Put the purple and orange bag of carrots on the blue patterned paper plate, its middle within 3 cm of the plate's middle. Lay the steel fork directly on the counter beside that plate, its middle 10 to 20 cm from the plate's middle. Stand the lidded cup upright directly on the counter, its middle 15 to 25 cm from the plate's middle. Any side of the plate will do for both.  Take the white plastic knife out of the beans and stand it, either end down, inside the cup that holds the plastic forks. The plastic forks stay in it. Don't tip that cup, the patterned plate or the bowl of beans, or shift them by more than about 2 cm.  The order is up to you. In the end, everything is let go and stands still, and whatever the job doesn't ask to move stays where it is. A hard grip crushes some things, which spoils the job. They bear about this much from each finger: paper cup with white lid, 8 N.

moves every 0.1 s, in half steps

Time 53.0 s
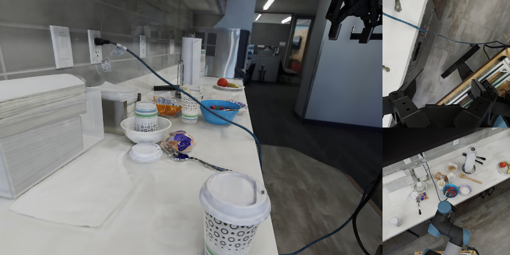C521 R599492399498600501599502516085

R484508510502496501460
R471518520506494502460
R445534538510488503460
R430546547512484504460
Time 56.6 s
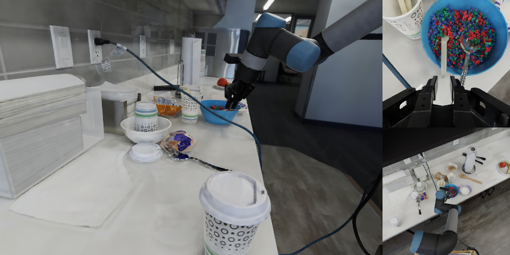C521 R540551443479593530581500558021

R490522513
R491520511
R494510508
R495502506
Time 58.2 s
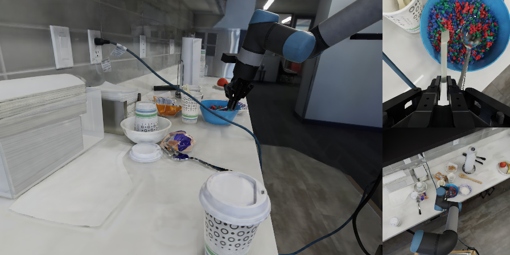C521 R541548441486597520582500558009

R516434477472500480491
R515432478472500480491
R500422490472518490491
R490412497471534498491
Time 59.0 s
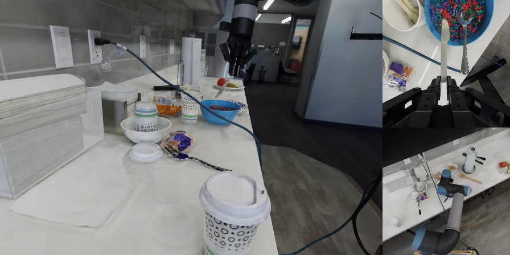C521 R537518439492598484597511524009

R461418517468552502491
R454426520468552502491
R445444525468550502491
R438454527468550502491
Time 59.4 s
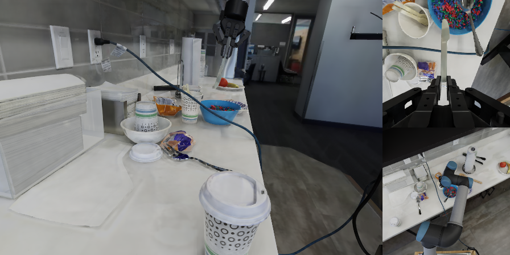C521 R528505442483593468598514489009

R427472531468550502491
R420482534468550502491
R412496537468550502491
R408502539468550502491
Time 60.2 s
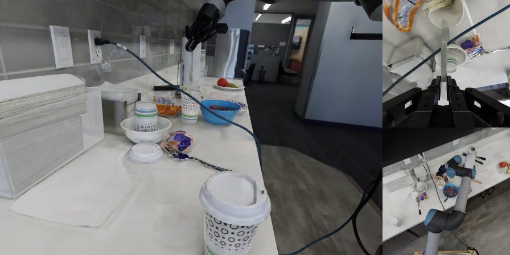C521 R498503453456577453575502433009

R477502513492512501491
R491502505497506500491
hold
hold
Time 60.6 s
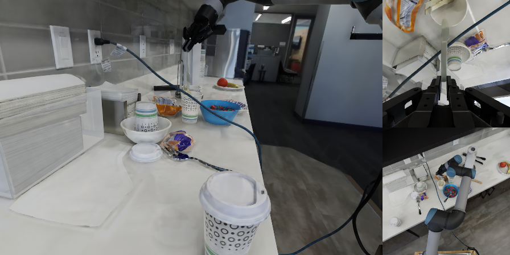C521 R496503454455576453572500431009

hold
hold
R500520500
R501544498
R502572497
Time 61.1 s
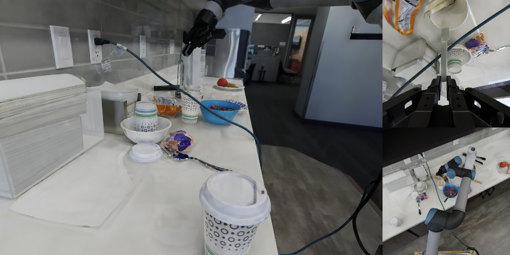C521 R496509454455576453572500431009

R501582496
R500586497
R501584498
R501572498
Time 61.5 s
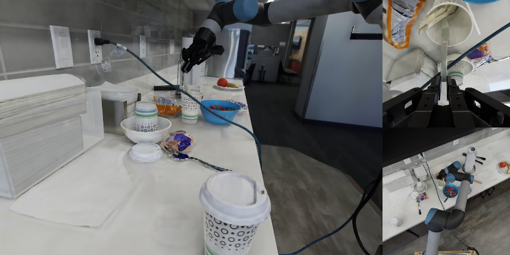C521 R496523454454576453572500431009

R501558498
R500544500
R501540498
R501526498
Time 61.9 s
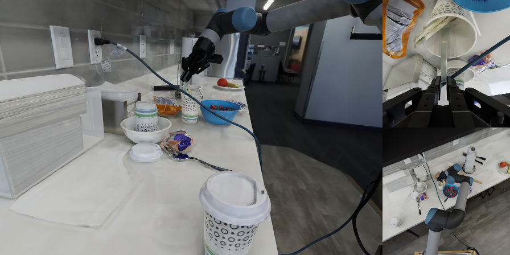C521 R496530454454576453572501431009

R501516498
R500508500498500499525
R500506500498500499525
R500506500498500499525
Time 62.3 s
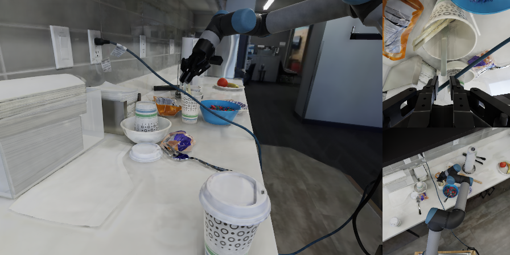C521 R496531454454576453572500431026

R501504498500500500515
hold
hold
hold
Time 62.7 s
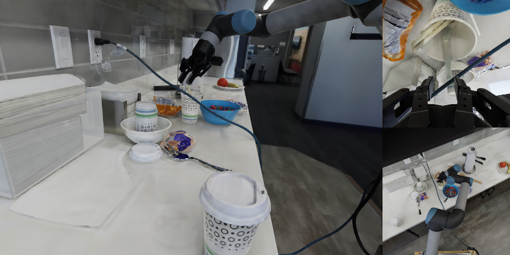C521 R496532454455576453572500431034

hold
hold
hold
R501480488506488502500
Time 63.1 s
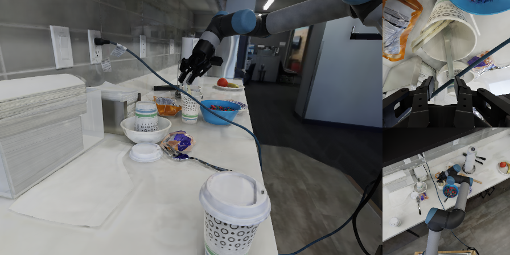C521 R496532454455576453572500431034

R504462475512474501500
R508450451520456503500
R511452435525448504500
R514470417526444505500
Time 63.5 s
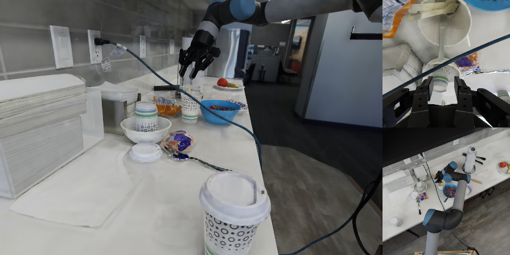C521 R498525445466581451588509453034

R517486411526444505500
R517504404526444505500
R518510400526442505500
R518514397526442505500
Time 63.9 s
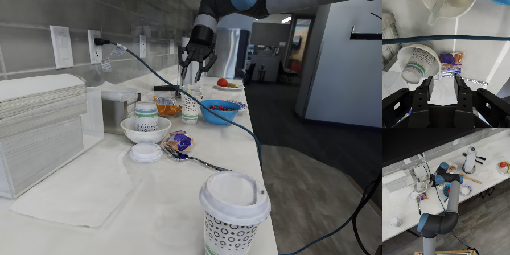C521 R501526428480587456598516488034

R518516397526442505500
R517520398526442505500
R517524401525444504500
R518530407525444504500
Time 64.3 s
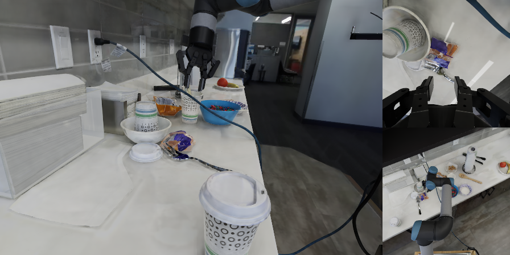C521 R504530410492593465595518526034

R518534410526444505500
R517542411526442505500
R515546413526442505500
R514554417525442504500
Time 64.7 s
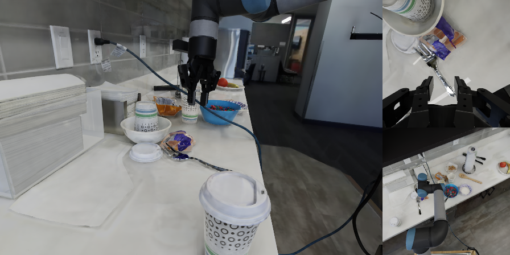C521 R507538394499598479578514561034

R515556420526444505500
R514562424526444505500
R513564429526446505500
R509552446520458503500
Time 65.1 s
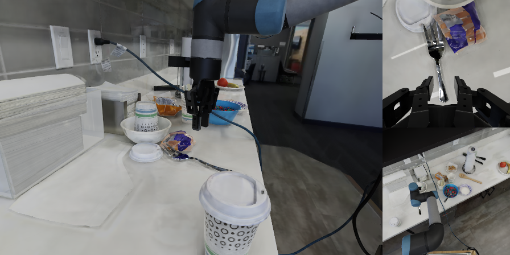C521 R509549381500600495552504585034

R507538459514468501500
R503518480507484501500
R503508490503492500500
hold
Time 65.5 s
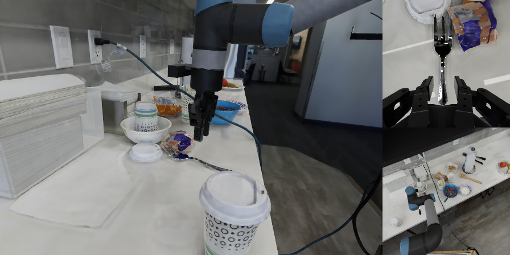C521 R510553378500600500543500590034

hold
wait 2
R494516501
R486534502
R485558503
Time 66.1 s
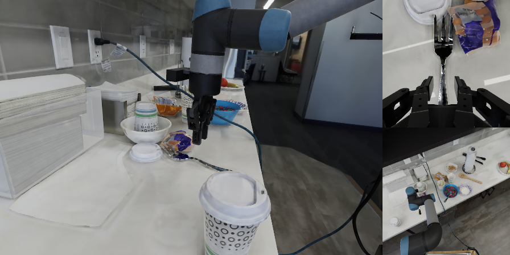C521 R509556378500600500543500590034

R488568503
R494562501
R498550499
R501536498
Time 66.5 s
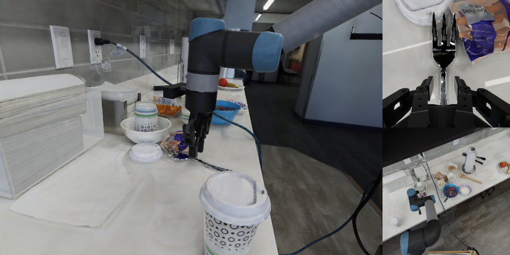C521 R507566378500600500543500590034

R501534498
R501522498
R501514498
R501506498500500500466
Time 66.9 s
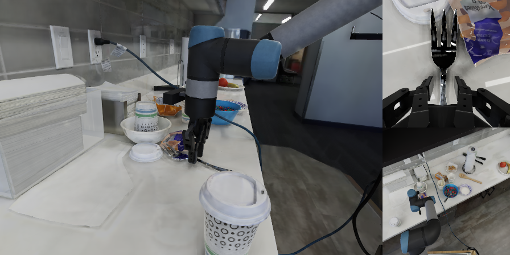C521 R507569378500600500543500590034

R501504498500500500466
R500504500500500500467
R500502500498500499483
R500502500500500500490
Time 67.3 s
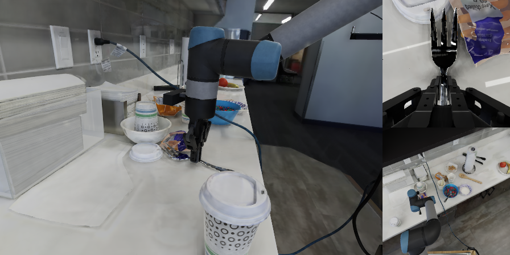C521 R507569378500600500543500590010

R500502500500500500490
R500502500500502500490
R502502501
R502480501
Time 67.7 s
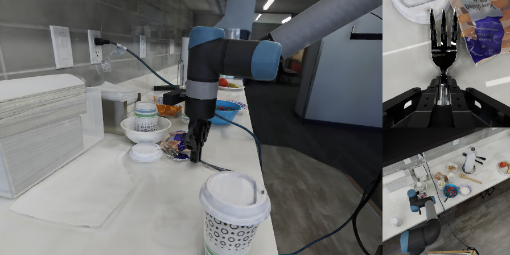C521 R507569378500600500544500590010

R502460501
R502432501
R500420503
R509396520502482501490
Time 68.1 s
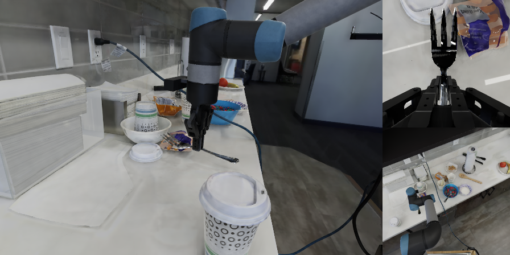C521 R508558378501600499543500590010

R519380538503464502490
R536374567505446504490
R545380582505444504490
R557414596505442504490
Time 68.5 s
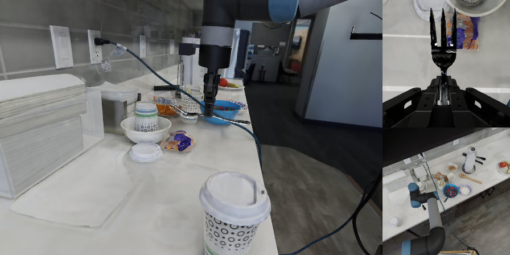C521 R515539388500600501513499599010

R559440600505442504490
R570470611505442504490
R574480619505442504490
R582492626505442504490
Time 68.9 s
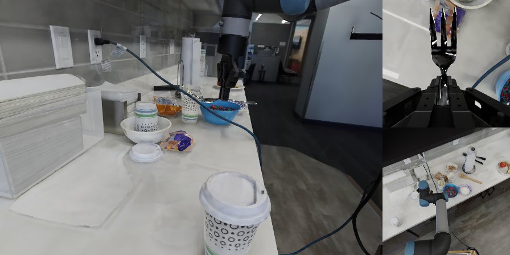C521 R527534408497600503476496597010

R580494627505442504490
R583494627505442504490
R582494626505444504490
R583494624505444504490
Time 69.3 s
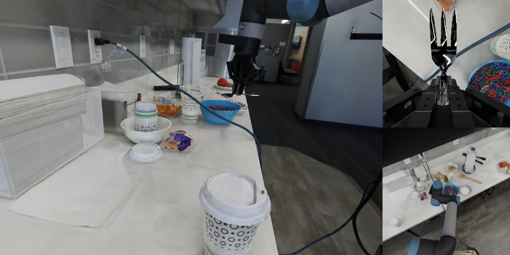C521 R542533431494600504442493581010

R582494626505444504490
R582494626506442502490
R582496626506442502490
R580500624506442502490
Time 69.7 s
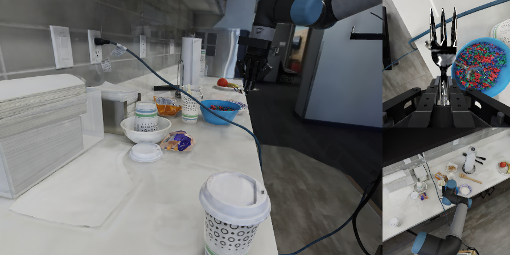C521 R556533453491600504417491555010

R579502623505442504490
R570522611503448502490
R564540599503456502490
R547564576502476501490
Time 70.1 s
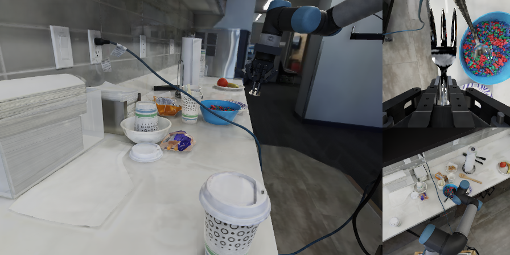C521 R569539471489599503404489527010

R537572560502490501490
R521564535
R515548522
R507522508
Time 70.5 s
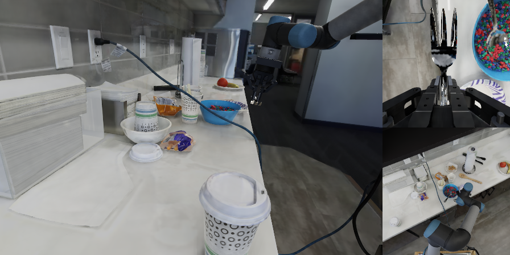C521 R572549477489599503404488524010

R503510505
hold
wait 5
R502522501
R502544501
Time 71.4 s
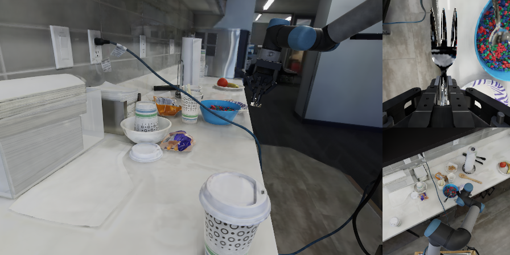C521 R572552478489599503404488524010

R502570501
R500580500
R496570499
R490552500
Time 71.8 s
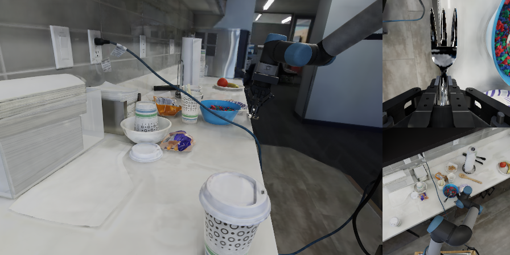C521 R572564478488599503404488525010

R482530501
R476522501
R472512503
R471510505
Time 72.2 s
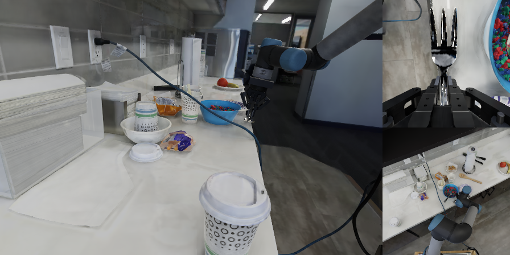C521 R568568479488599503404488525010

R480506502
R489502501
R497500500500500500514
R497500500500500500513
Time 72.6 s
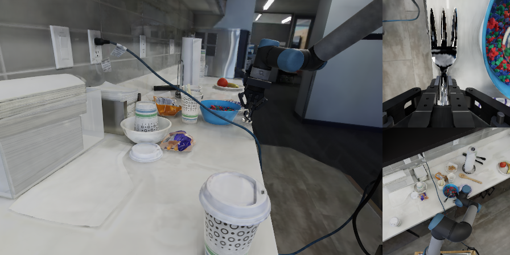C521 R567568479488599503404488525014

R498500499500500500513
R498500499500500500505
hold
hold
R500478500
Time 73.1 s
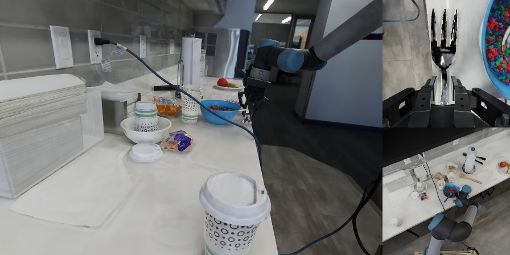C521 R567568479488599503404488525023

R503456500
R501420496
R501400493500504500500
R485378480501520498500
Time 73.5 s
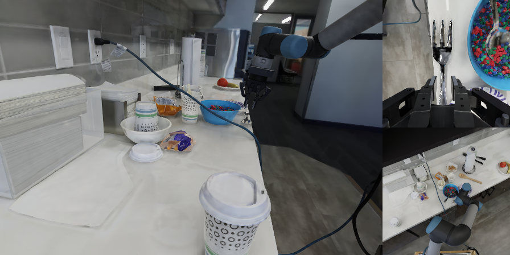C521 R567555478489599502404489527023

R470370466500536497500
R442390439498550499540
R424414419497552498540
R407454401497552498540
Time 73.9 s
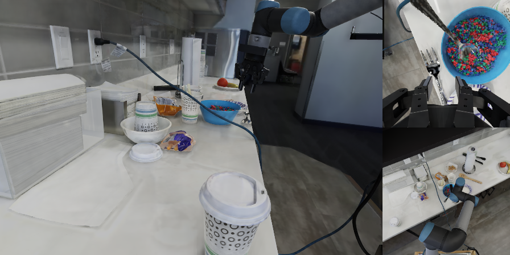C521 R556538466491600503416491554043

R401472396497550498540
R399490392497550498535
R398492391497550498522
R398494391497548498509
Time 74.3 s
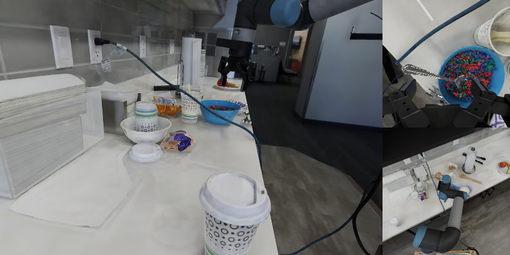C521 R538536447494600503437494577085

R398496391497548498500
R399500392497548498500
R399502392497548498500
R401518393497548498500
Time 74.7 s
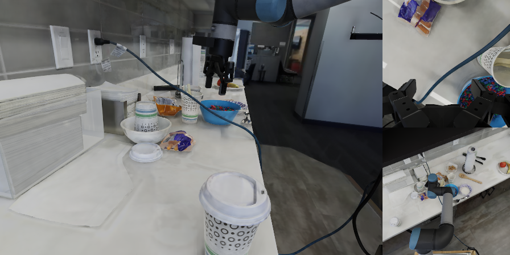C521 R519536427497600503463496593085

R402534395495550496500
R409562402495552496500
R415576410495550496500
R433580427497542498500
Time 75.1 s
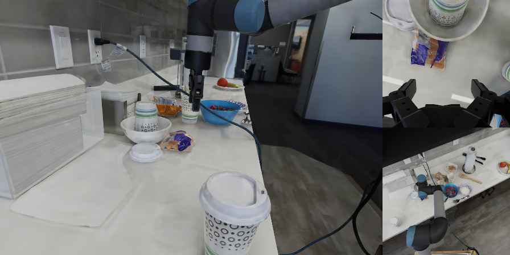C521 R503547410500600501494499600085

R443574440498536499500
R463556460498526499500
R471540472498518499500
R487518487498508499500
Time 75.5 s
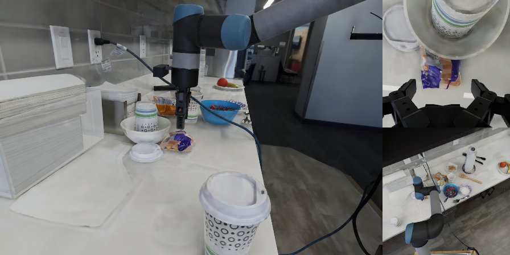C521 R497557403501600500510500600085

R493506492
hold
hold
R502518497500498500500
R507536495500496500500
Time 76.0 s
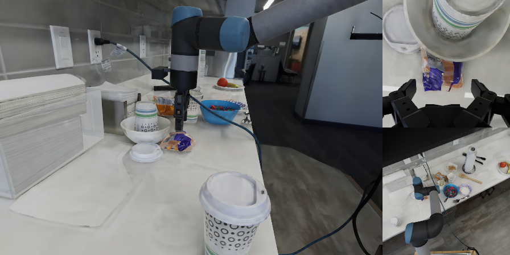C521 R496559402501600500510500599085

R509552495
R505552497
R504546498
R503538500
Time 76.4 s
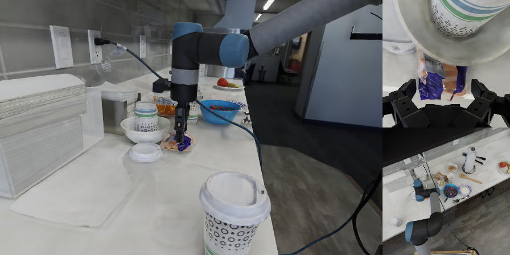C521 R497567402500600500509500600085

R504532498
R504532498
R504524498
R504514498
